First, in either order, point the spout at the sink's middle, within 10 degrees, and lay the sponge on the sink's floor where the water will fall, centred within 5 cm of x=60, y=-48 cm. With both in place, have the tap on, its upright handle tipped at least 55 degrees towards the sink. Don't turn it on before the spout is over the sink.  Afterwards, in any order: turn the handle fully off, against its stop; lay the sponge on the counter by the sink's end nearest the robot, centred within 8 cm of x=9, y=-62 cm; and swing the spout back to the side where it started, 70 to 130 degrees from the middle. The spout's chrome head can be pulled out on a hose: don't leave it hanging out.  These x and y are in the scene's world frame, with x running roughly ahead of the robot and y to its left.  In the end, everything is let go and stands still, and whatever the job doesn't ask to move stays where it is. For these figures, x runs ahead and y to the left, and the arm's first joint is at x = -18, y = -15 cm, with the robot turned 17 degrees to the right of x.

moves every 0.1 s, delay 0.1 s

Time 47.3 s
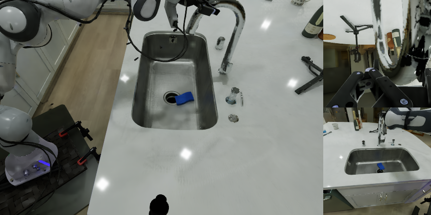C554 R559597440586545523476497597059e397584389

R517498452484485494500
R520499451484485493500
R524500452484486492500
R526501452484486492500
R530502453484487491500
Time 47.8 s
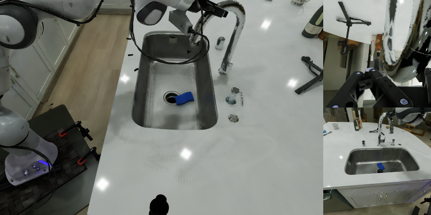C554 R563596431582545534455515588059e402577377

R533503455485487491500
R537503458485488491500
R541504459485488492500
R544505461486488492500
R547506463487488491500
